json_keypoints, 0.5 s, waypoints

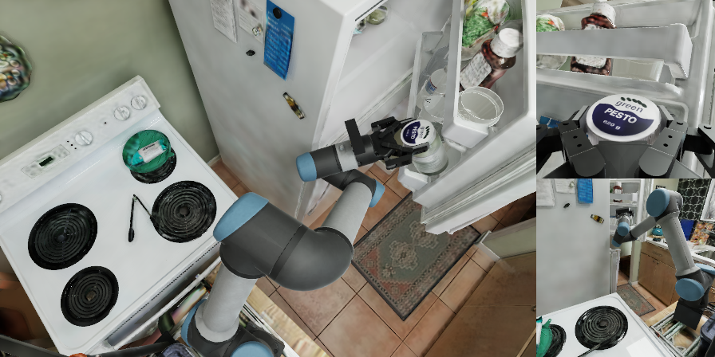R 656 -85 477, 59 -72 36, -80 -56 19, 71. Camera 139 33 1099, 34 20 -92, 50 -86 0
{"arm": {"points": [585.3, 1.9, 433.3, 692.8, -59.2, 467.8, 619.4, -110.4, 485.2]}}

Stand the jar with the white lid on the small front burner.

{"arm": {"points": [512.9, 62.9, 501.5, 618.9, 11.6, 536.2, 584.6, -22.8, 552.3]}}
